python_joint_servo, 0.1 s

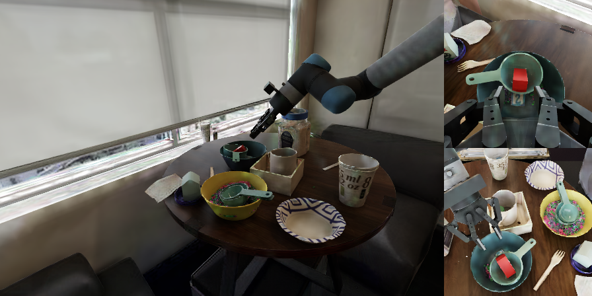R joints -198 -54 92 -155 -57 -44, 787 30 134, 54 41 -74, 58 -81 -3, 40. Camera 307 622 393, 69 -62 -38, -69 -72 -7
arm.servo_j([-3.454, -0.948, 1.613, -2.712, -0.987, -0.776])
arm.gripper.move(0.040)

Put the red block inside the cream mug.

arm.servo_j([-3.464, -0.921, 1.620, -2.769, -0.945, -0.676])
